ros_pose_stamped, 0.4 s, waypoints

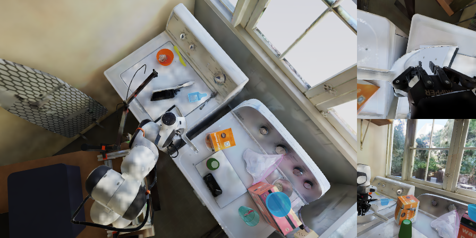R 318 327 40, 0 1 -100, -63 78 1, 29. Camera 320 123 1345, 4 19 -98, 98 -20 1
pose: {position: {x: 0.3177, y: 0.3268, z: 0.0401}, orientation: {x: -0.332, y: 0.943, z: 0.005, w: 0.002}}
gripper: {position: 0.0289}

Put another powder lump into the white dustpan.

pose: {position: {x: 0.3470, y: 0.2698, z: 0.1001}, orientation: {x: -0.338, y: 0.941, z: -0.001, w: -0.004}}
gripper: {position: 0.0285}
